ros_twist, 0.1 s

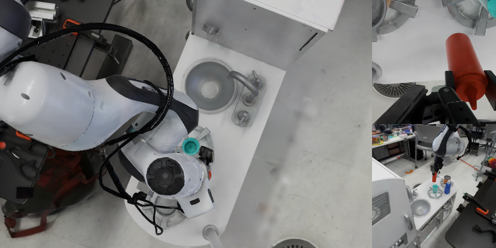R 697 -40 153, 22 10 -97, -4 99 9, 33. Camera 646 -46 1311, -4 9 -100, 91 41 0

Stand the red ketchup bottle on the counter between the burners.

twist: {linear: {x: 0.048, y: -0.031, z: -0.038}, angular: {x: 0.00, y: 0.02, z: -0.10}}
gripper: {position: 0.000}
